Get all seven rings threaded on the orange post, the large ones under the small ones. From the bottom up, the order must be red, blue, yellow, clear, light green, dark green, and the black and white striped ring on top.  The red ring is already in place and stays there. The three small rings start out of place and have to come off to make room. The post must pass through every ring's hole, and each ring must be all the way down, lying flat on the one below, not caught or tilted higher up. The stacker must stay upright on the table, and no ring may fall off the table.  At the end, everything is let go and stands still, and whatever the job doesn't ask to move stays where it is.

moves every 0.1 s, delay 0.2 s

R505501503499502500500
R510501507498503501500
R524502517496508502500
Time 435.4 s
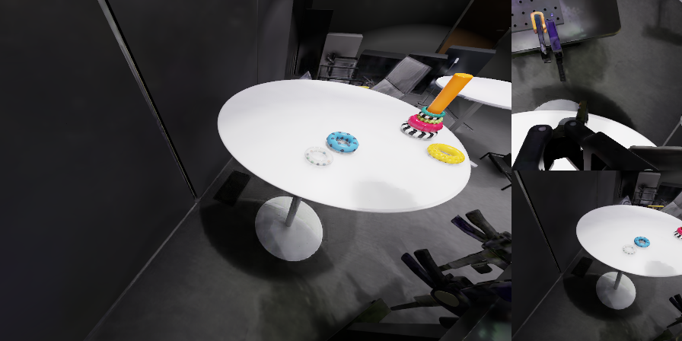C547 R577514273489595472403483481088e655414200

R537503527494512502500
R554505538492516503500
R566506544490518504500
R573507548488520504490
R574507549487520504490
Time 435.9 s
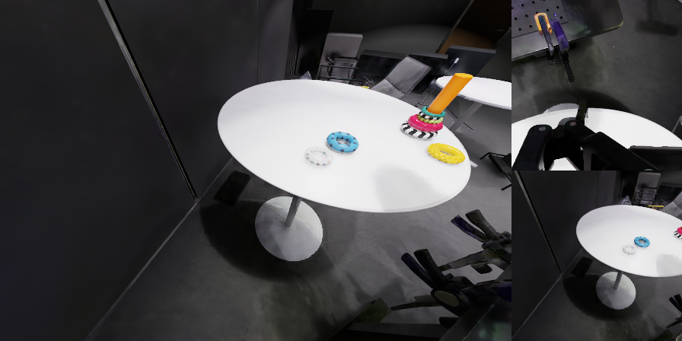C547 R593515285479593469402478501087e655414203

R573507550487520504492
R572505552486520504500
R572505553486520504500
R572506555486520504500
R572506556486519505500
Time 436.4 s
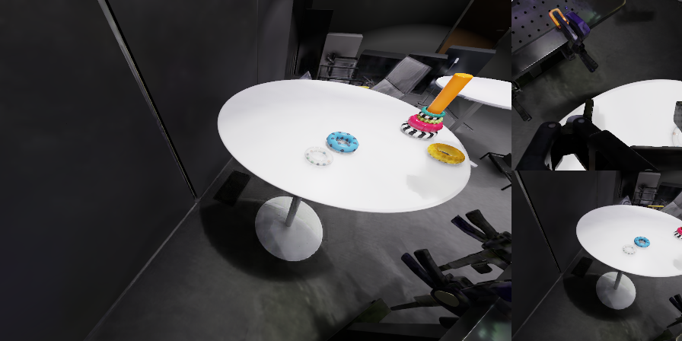C547 R618518300464587466409474531078e654413213

R571506557485520505500
R570506559485520506500
R570507560486520506500
R568509563485523507500
R567512566484525508500
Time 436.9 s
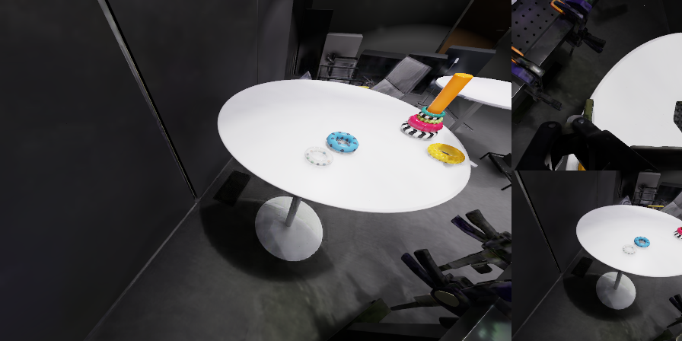C547 R648520320447578467426476562078e653416239

R559517571482528508500
R553522575481530508500
R539531581481527507500
R528537584483523506500
R511542585484521506500
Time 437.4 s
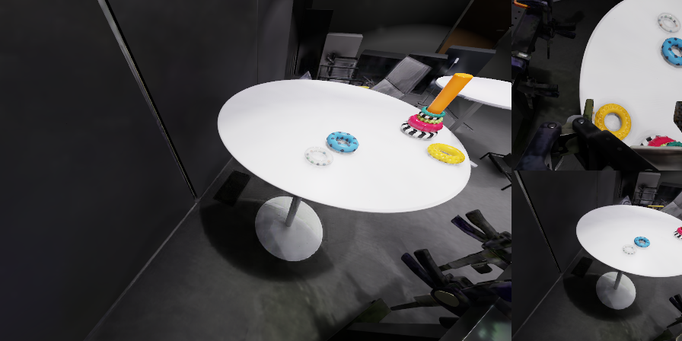C547 R668527344429567479457483589078e658429267

R498545585484520506500
R488542575486518506500
R484537565487516505500
R488526548490512504500
R493516537493510503500
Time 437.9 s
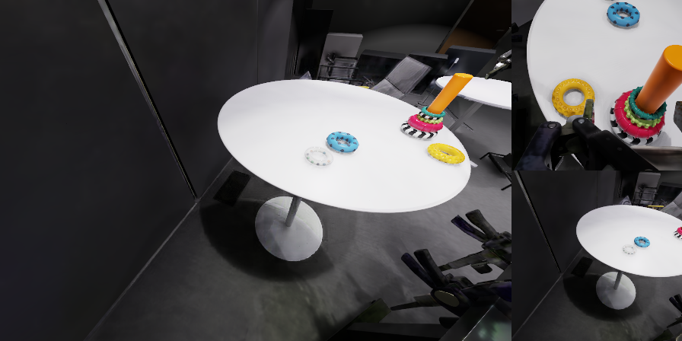C547 R665544369421560488481496598078e663447285

R499506525496507502500
R502499518498505501500
R504496513499503501500
R503495511
R502496509
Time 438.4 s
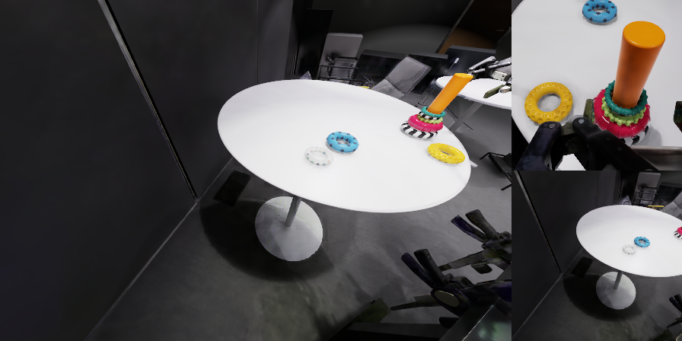C547 R663548375420558489487499599078e664455290

R501498508
R501499506
R501500504
R501500502
hold
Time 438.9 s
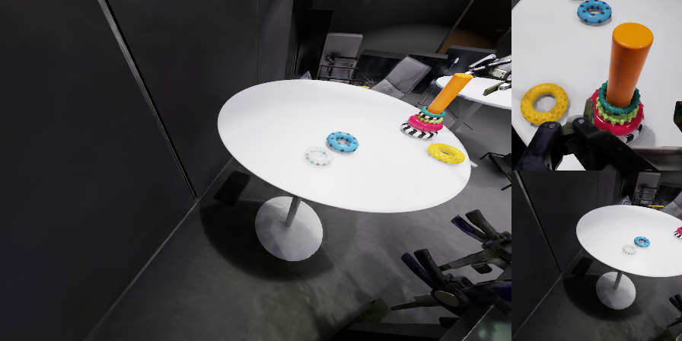C547 R664547377419558491489500599078e665455290

hold
R499498498
R499498498
R499498498
R499499498
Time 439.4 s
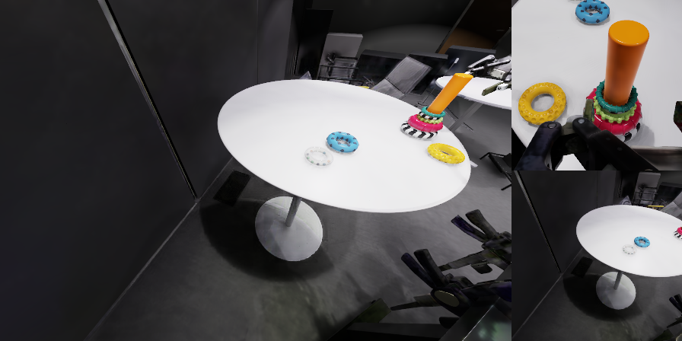C547 R664547378419558491489500599078e666456290

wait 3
R497503499
R493507498
R486516497
R479525495
R474532495
R472536496
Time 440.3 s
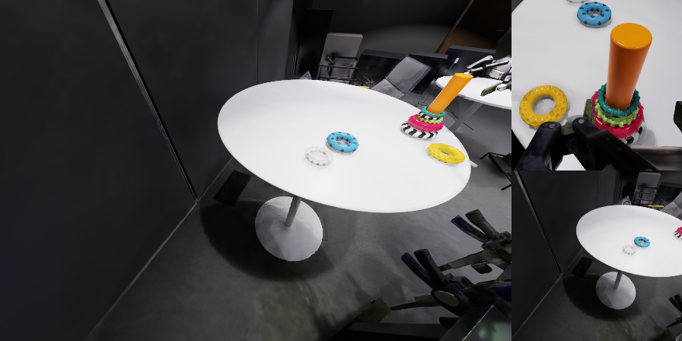C547 R662549377418556490488501599078e665457291

R474534496
R476532495503500498500
R482525496503500498500
R487519496503500499500
R490514497503500499500
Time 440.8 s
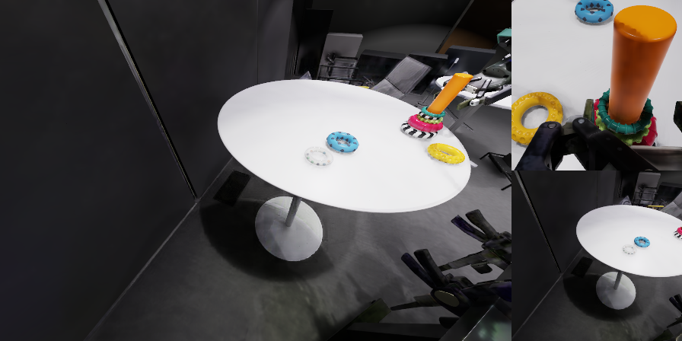C547 R652559376418556489489503599078e661458292

R492512498504500499500
R492512498504500498500
R491512498504499498500
R492510497504499498500
R495508498504499498500
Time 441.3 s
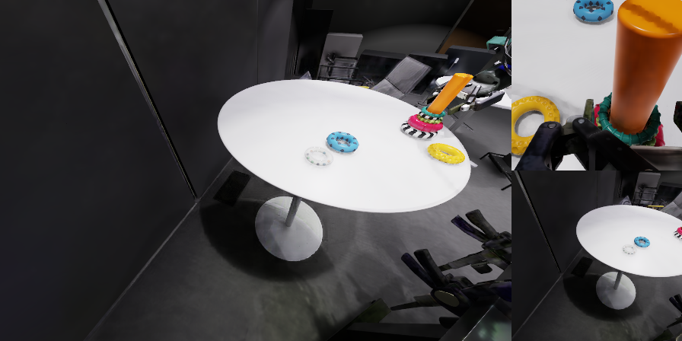C547 R649562375418556489489503599078e660458293

R497507498503500498500
R499506498503500498500
R499506498503500498500
R499505498503500498500
R499504498503500499467
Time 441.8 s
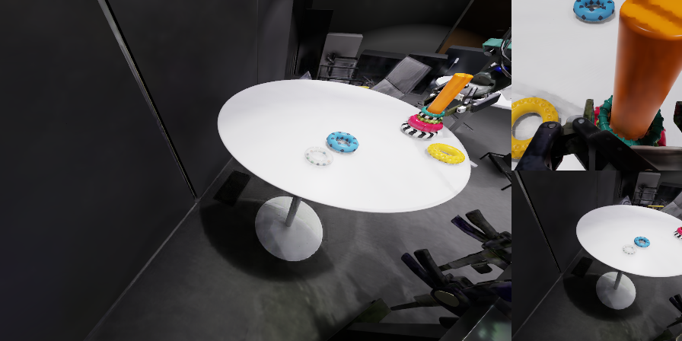C547 R648563375418556489489503599078e659458293

R499501498502500499467
R499498498502500500470
R500496499501500500480
R500497499500500500481
R500498499500500500481
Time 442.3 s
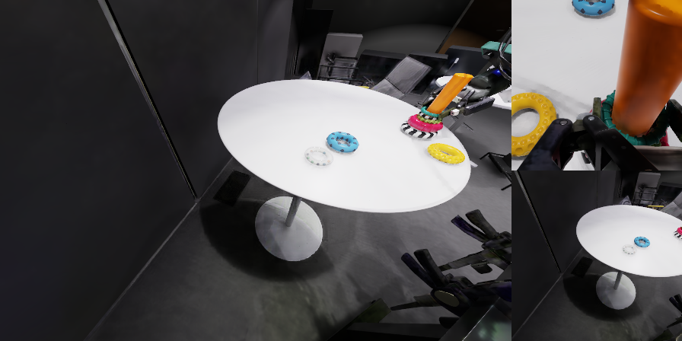C547 R647564375419557491489500599065e658458293

hold
hold
hold
hold
hold
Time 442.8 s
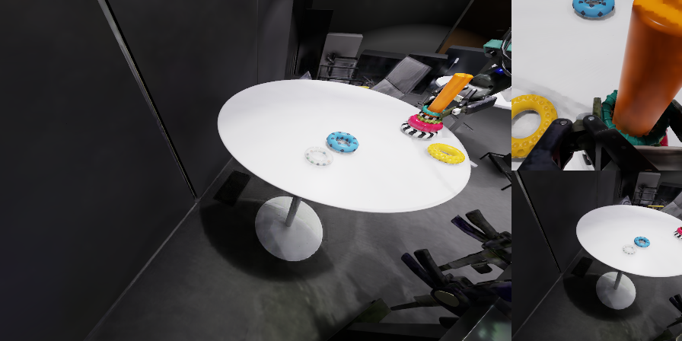C547 R647564374419557491489500599065e658456292

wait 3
R501494499
R500487498
R500473498
R500461496
R500451495
R499446492
R499444491496500500490
R499445491496500500490
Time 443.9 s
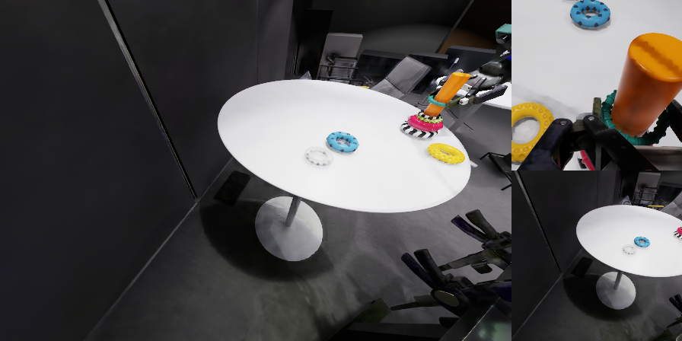C547 R647552376419558493489496599065e658451289

R499446492495500500490
R499448492495500499490
R500456494495500499490
R501463495495500499490
R508475506495501499490
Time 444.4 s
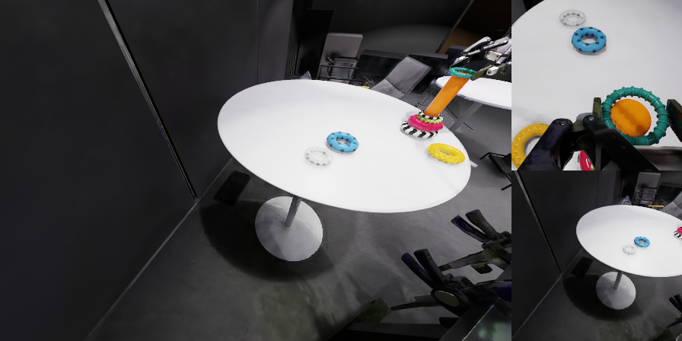C547 R647531376418557493489496599065e657443283

R516483516495502499490
R526491529495505500490
R533495539495508500490
R535505544495509501490
R533513545496508502490
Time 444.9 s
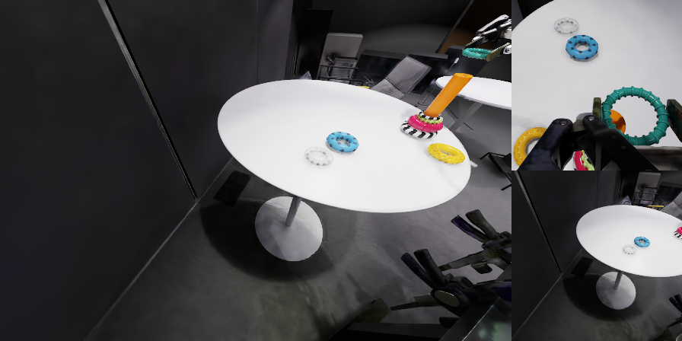C547 R652525382419559498494496600065e659443283

R529534544496510502490
R526553543496511503490
R520574536496514502490
R516587530496515502490
R509593521497515502490
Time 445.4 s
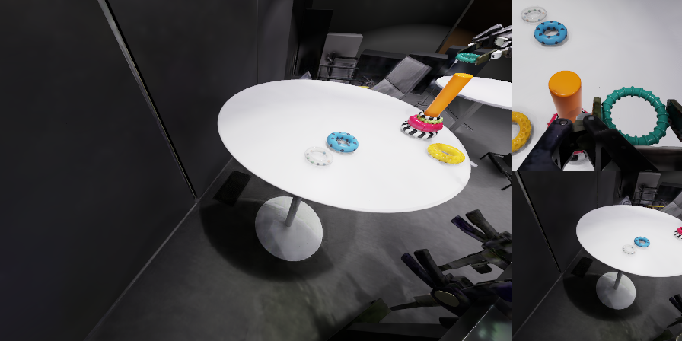C547 R663536395420559509509497600065e664454289

R505592515498515502490
R502581510499513502490
R502570506500511502490
R501553505501507502490
R502540505501504502490
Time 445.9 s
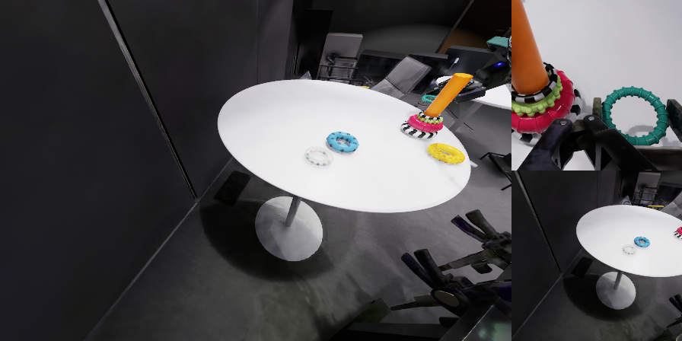C547 R665570399422560521527501596065e666467295

R502527506501502503490
R502520507501501503490
R503512508502500503490
R503507509
R502504509
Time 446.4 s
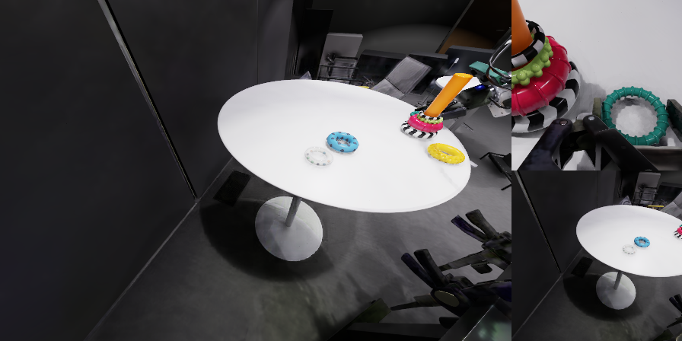C547 R665581398423559523529501596065e666473297

R502503508
R501503508
R501503507
R501504506501501502514
R501503504500500501514
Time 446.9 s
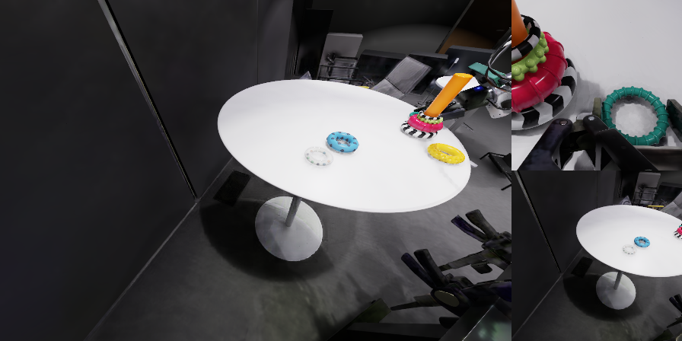C547 R665582400422558524530500596065e668475297

R500501502500500501514
R499499501500500500507
R498498499
R499498499
R499498498
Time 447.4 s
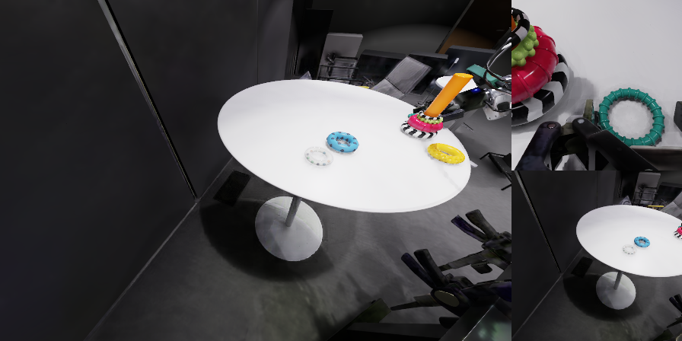C547 R665582401422558525530500595078e669477297

R499498498
R499498498
R499498498
R499498498
R499498498
R499498498
R499498498
R499498498
R500499498
R500499498
R500500498
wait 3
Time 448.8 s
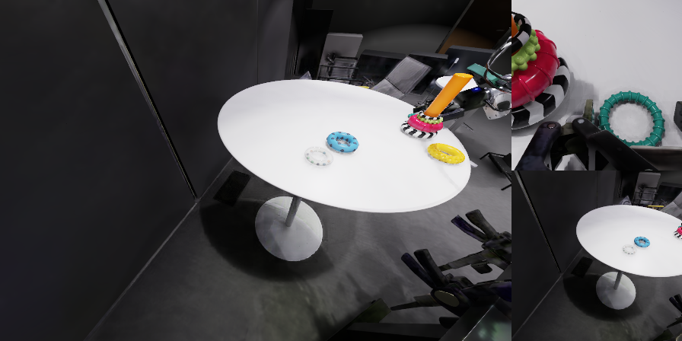C547 R665582401422558524530500595078e668476297

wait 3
R502496500
R503491500
R504478496
R505467492
R500459478500491501500
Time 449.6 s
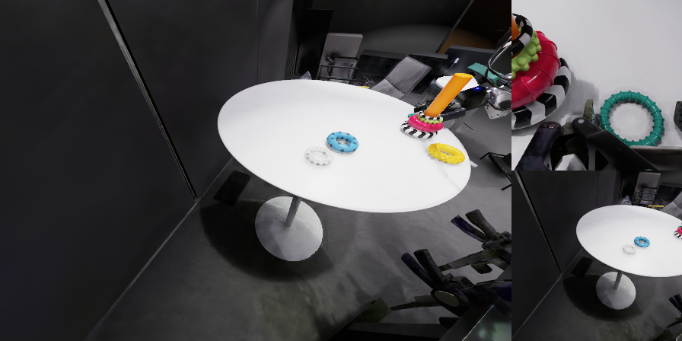C547 R666579401422558525530500595078e668473296

R495455465499483500500
R491453452499476500500
R488452445500472499500
R489457448502473499500
R490463452502476499500
